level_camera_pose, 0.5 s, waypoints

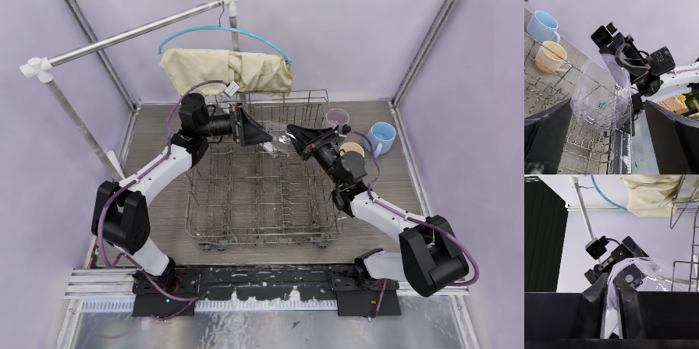R 71 617 499, -55 -25 79, -24 96 13, 11. L -3 626 494, 99 0 13, 10 -67 -74, 89. Camera 953, -2 87 50, 100 2 0
R518654375445475579476596513011 L499657373599500513510433426089

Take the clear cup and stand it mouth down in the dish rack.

R518654375445475579476596513000 L500656375599499516511433426089
